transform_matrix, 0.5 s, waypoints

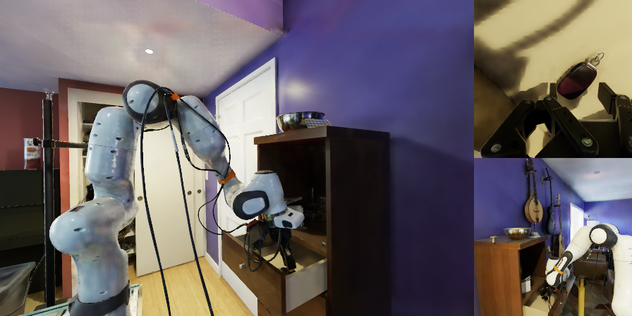R 540 -131 130, 27 -4 -96, 41 91 8, 54. Camera 93 -622 511, 45 89 0, 89 -45 -1
matrix: -0.873 0.408 0.266 0.540 0.413 0.910 -0.039 -0.131 -0.258 0.076 -0.963 0.130; gripper: 0.054

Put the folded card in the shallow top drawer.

matrix: -0.876 0.369 0.312 0.526 0.355 0.929 -0.103 -0.130 -0.328 0.020 -0.945 0.311; gripper: 0.062
